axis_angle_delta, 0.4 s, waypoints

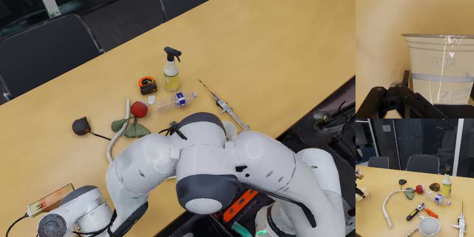R 425 568 23, 33 -2 -94, -5 -100 0, 75. Camera 36 390 1057, 44 -30 -85, -57 -82 0

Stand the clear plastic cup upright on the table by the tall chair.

position: 3.0 -0.2 0.8; rotation: -0.01 -0.65 -0.76 0.3; gripper: 7.5
